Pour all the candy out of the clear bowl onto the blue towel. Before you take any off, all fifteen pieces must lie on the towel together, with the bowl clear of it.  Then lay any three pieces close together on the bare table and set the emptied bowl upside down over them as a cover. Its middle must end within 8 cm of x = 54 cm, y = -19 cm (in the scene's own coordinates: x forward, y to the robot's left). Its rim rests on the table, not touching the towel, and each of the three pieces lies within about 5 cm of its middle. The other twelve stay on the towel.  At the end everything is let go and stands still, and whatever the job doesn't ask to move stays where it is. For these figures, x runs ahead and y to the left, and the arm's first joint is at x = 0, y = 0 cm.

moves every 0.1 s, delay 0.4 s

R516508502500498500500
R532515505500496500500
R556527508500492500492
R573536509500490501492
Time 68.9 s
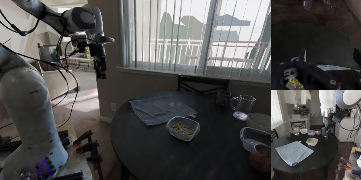C523 R460563423511597477455525586089e386466344

R582541511500489502488
R585543513500489503495
R586543517500488503491
R586543519500488503495
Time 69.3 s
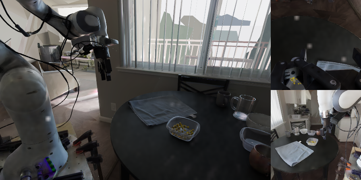C523 R469566424514597478452526584084e391464348

R587543520500488502490
R587543520500488502495
R588543519500488502490
R588543519501488502495
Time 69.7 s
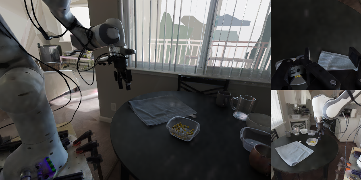C523 R493578426516597480443526578073e410460360

R589543519501488501491
R590543519501487501495
R583540517500488500492
R577537516500489500500
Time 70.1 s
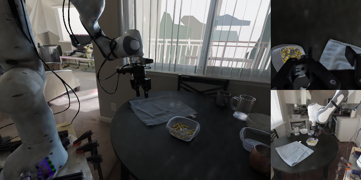C523 R517590429517597481434525571062e434463369

R560528514500492500500
R547521512501493500500
R531511509500495499500
R520504505500496499500
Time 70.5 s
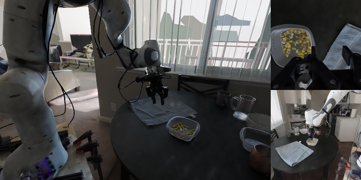C523 R540602432518597484426524563052e455473375

R512499503
R508497500
R506497499
R505498498
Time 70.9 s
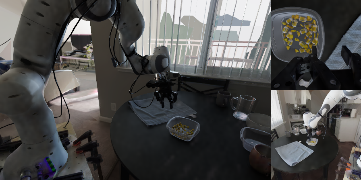C523 R552609434518597485423523559051e465481378

R504499498
R503499498
R502500498
hold
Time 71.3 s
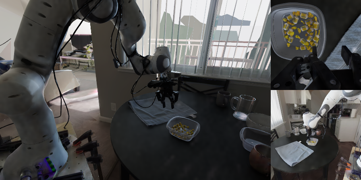C523 R554609435518597486422523558051e466482378

hold
hold
hold
R499514501495501492500
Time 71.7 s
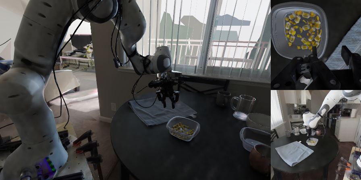C523 R555608435519597486422524558051e466482378

R499528501489501484500
R498546502485502478500
R496560505484503475500
R501557501490503481491
R510549497496502488491
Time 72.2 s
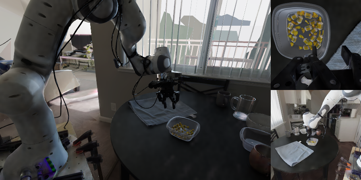C523 R556610433523596482422529556051e466483380

R517533495500502494493
R520521493502502496500
R517515496503502497500
R512513499503502498500
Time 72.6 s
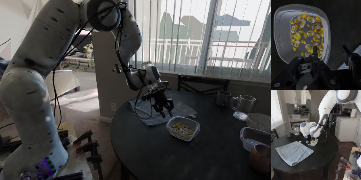C523 R554626433541584466431553548045e467490392

R506510501503502499500
R503507503503502499500
R501504503503502499500
R500503503503502499500
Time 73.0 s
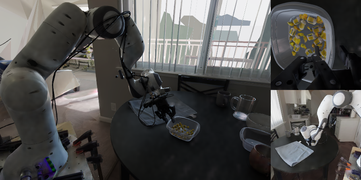C523 R559633430544582464433557548042e470496396

R499502502503502499500
R499502502503502499500
R499502502503501500460
R499502501502501500460
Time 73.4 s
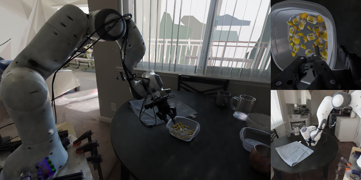C523 R561634430544582464433557548042e471498396

R499501499501500500461
R499501499500500500471
R498500499500500500482
R498500500500500501484
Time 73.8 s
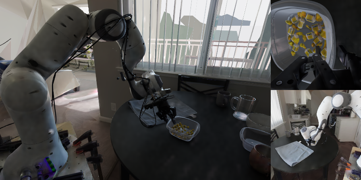C523 R561635430545583465434556550034e471498396

R498500500500500501484
R498500500500500501484
R498500500
R497500500
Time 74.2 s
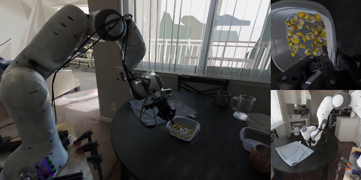C523 R561635430545583466434556550016e471498396

R497500500
R498500500
R498485500
R498469500
R497460499
R497454497
R496463494
R495474492
R494485492497501501490
R494490492497501501490
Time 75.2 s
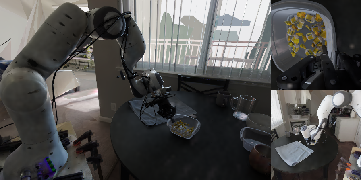C523 R562630432545583468434555551016e470496395

R495492493497501501490
R497491494497501501490
R498490495
R499492497
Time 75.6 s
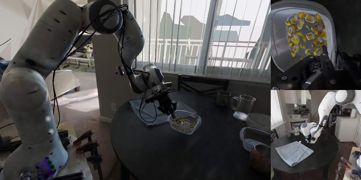C523 R561625432545583469434555551016e468492393

R499495498
hold
hold
R500502500
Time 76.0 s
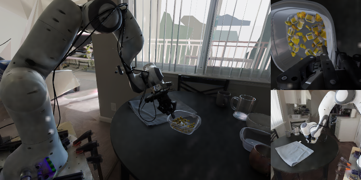C523 R561623431544583466434556551016e468491392

R501502501
R501501501
R501501501
R501501501
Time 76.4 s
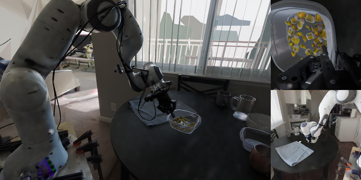C523 R560622430544583466434556550016e467490392

R501501501
R501501501
R501501501
R501501501
R501501501
R501501501
R501501501
R501501501
R501501501
R497491513501502501490
R493482524502505502490
R488470537503508503490
R485461543503509504490
R483460548505510505490
R482463550506511507490
R482472552509512509490
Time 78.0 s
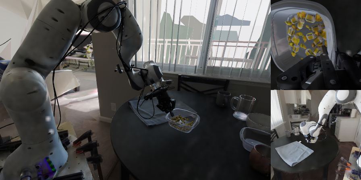C523 R559621434541585466435553554016e466490392

R482480554512513510490
R483488556514514511490
R484494558515515511490
R486498559515516512490
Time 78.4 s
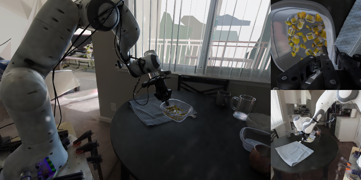C523 R553610449532589468438545565016e464489394

R487499560515517512490
R488498559517518512490
R488497559518518513490
R493495543521515514490
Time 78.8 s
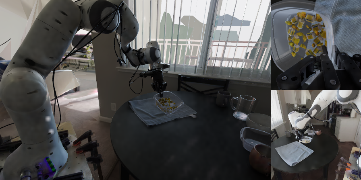C523 R545604467518596480444527578016e465490395

R499494527524512515490
R508492508527508514490
R514492493529504513490
R513492484529503511490
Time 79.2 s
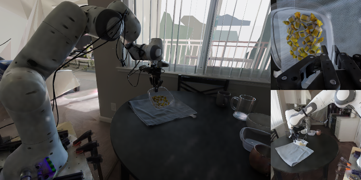C523 R539602485503600497454504589016e468495397

R509492481528502510490
R504492482525501509490
R502493484523501508490
R502495488521501507490
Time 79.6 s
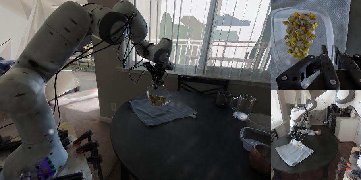C523 R540599489487596525463472589016e474495389

R503497490520502507490
R503499492519502506490
R504500494518502506490
R504500496517502505490
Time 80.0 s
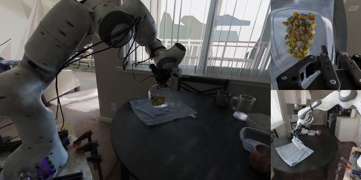C523 R543595484477584549468446578016e479494374

R504501498515503505490
R502501501514503505490
R501501504513502505490
R499502507512502504490
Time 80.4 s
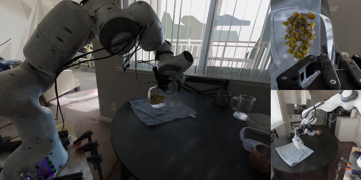C523 R543593481471570565473429565016e484497365

R498502510511502504490
R497502513510502504490
R497503515509502504490
R497503517509502504490
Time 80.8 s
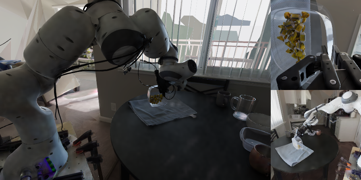C523 R543592482468559574478419554016e487502359

R499504519509503504490
R500504520509503504490
R501505520509503504490
R501506520509503504490
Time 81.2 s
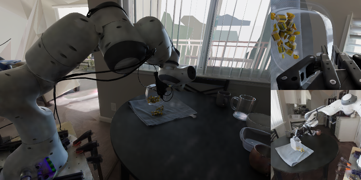C523 R540591486465549580481413545016e489506356

R501506521509503503490
R501506521509504504490
R501507521509504504490
R502507518509503504490
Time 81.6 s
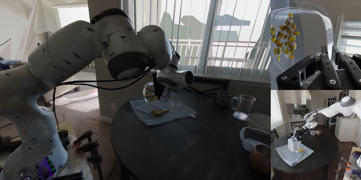C523 R537590491462540583484408537016e492511356

R504507515509503504490
R506507510507503503490
R507507506504503502490
R506507503502502502490
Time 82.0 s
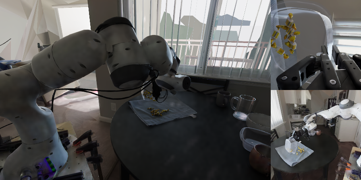C523 R535590497461530587488405528016e494517356

R506506501
R505505500
R504506500
R503506500
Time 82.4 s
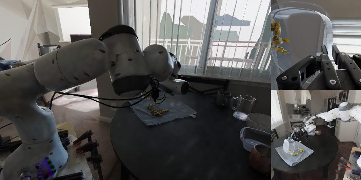C523 R535590500462523589491403521016e495523356

R502506500
R501505500
R501503500
R500502500
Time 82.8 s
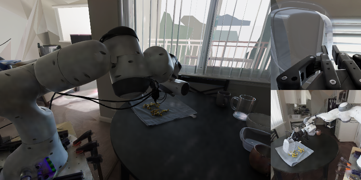C523 R536590500462522590491402520016e495524356

hold
hold
R497498494489499494490
R495495489480498490490
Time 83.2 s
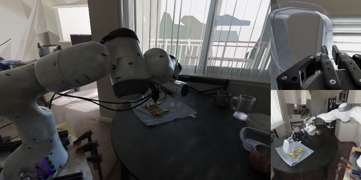C523 R536591500462521590493402520016e495524357

R491491481468496484490
R487487473458495480490
R484487463453495477490
R482488454451495475490
R476497435453494473490
R470506418455493473490
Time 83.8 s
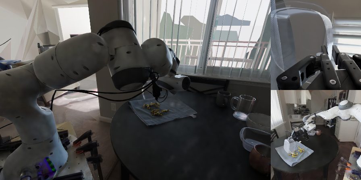C523 R535590499462536585485407532016e492516360

R464517402458492474490
R461524392460491475490
R458526388462490475490
R456525388463490475490
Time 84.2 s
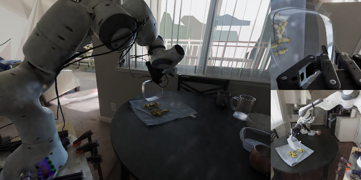C523 R531586491470575559461434564016e478491369

R456527392465489473490
R456530397467489472490
R458539405471488471490
R459547411475488471490
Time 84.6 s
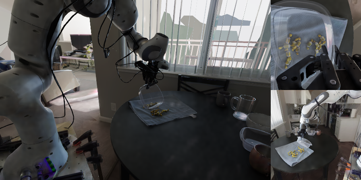C523 R521591467485596524441472576016e460475372

R461553419478487472490
R469541443486490481490
R469543448487490482490
R475547456489490483490
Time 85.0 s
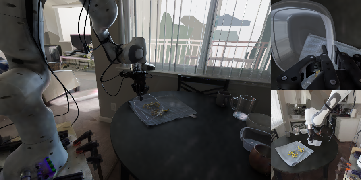C523 R510601439510599488431516570016e444467372

R475557458489491484490
R479558470492494490490
R485553484495497496490
R492542495498498499490
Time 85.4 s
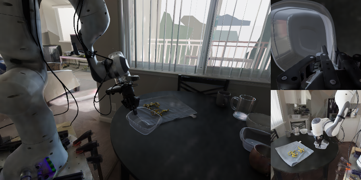C523 R503613421534590472431544557016e442466374

R496533500
R497522502
R496515502
R495510501
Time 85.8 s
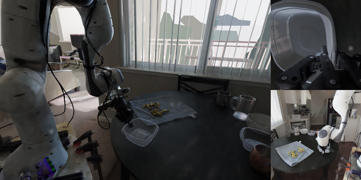C523 R497627411544583467433555550016e449471378

R495507501500497498490
R494506500499497498530
R493506499499498499530
R493506499499498500530
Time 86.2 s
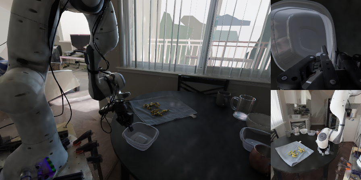C523 R498633412544583467433555550016e454474381

R495504499500499500520
R497502498500500500510
R498501498
R498499499
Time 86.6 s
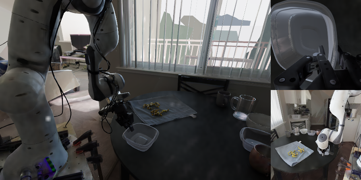C523 R498633412545583467433556548031e455475382

hold
hold
hold
hold
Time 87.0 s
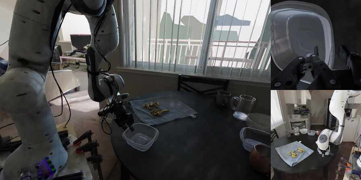C523 R497635412546583467433556548046e456476382

hold
hold
hold
R501499499
R501499499
R501499499
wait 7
R491485505
R483471510
R488456527503503501500
R497446540506506501500
R524458550510512501500
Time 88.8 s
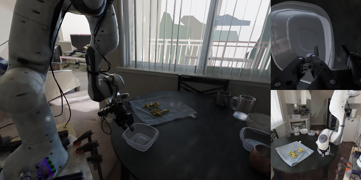C523 R497634412545583467433556549046e455475382

R546474556514516502500
R562492560516520504500
R569506562518521506500
R572517565519522508494
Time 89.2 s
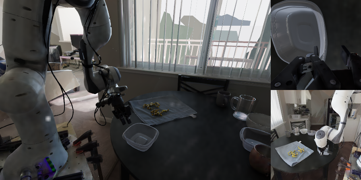C523 R493624420542585468436553556046e448471380

R573523568519522508494
R573525570520522508494
R574525572520522508500
R574524572520522507500
